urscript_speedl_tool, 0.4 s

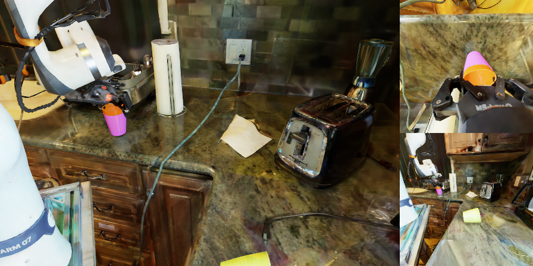R -293 404 809, 10 94 32, -97 2 26, 77. Camera 474, 0 51 86, 100 0 0

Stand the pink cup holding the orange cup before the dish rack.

speedl(in_tool([0.001, 0.000, 0.006, 0.00, 0.00, 0.00]), a=5)
rq_move(148)
